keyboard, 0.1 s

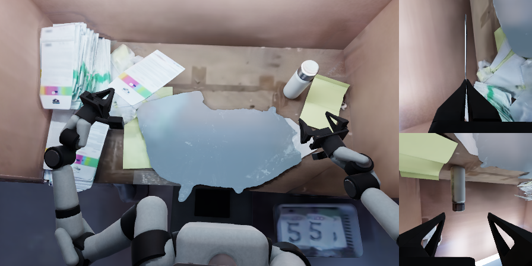R 352 744 235, -23 37 90, -97 -1 -25, 89. L -307 712 324, 44 31 84, -14 95 -27, 1. Base. Camera 903, -2 97 25, 100 3 0

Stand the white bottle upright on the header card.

L> x1 B 5 -1 0.0
